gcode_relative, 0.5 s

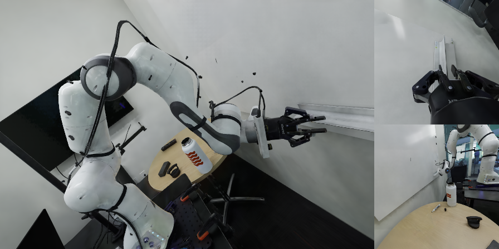R 640 -230 232, 67 -72 -19, -34 -6 -94, 35. Camera 251 -608 654, 13 92 -36, 78 -32 -54

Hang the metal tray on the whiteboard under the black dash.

G91 G1 X11.8 Y-12.8 Z-4.1 A-0.3 B-0.1 C0.2 S35.6
